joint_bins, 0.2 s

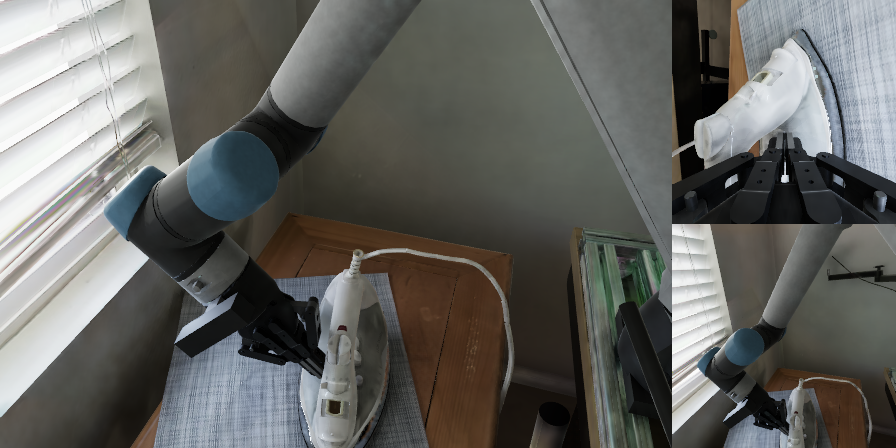R joints -188 -53 109 -106 -99 -103, 402 41 77, -66 -6 -75, 74 13 -66, 1. Camera 245 485 621, 23 -78 -58, -96 -28 0

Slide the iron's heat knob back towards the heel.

128 128 129 127 128 128 0
